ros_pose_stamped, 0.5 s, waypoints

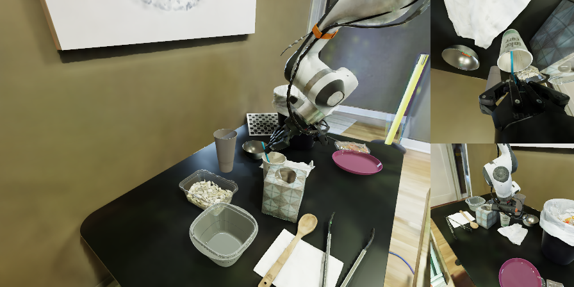R 574 -31 148, 52 39 -76, -60 80 0, 7. Camera 213 603 552, 63 -62 -47, -72 -69 -3
pose: {position: {x: 0.5736, y: -0.0312, z: 0.1482}, orientation: {x: -0.295, y: 0.892, z: 0.108, w: 0.326}}
gripper: {position: 0.0075}

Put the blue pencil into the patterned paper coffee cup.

pose: {position: {x: 0.5537, y: -0.0451, z: 0.1933}, orientation: {x: -0.294, y: 0.892, z: 0.108, w: 0.326}}
gripper: {position: 0.0718}
